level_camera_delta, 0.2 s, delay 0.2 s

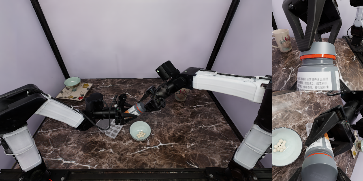R 30 451 418, -75 66 -8, -61 -64 48, 50. L -15 491 413, 99 11 11, 11 -2 -99, 52. Camera 655, -1 65 76, 100 1 0

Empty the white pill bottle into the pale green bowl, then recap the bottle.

R490507499500500500489 L500499501501500500489
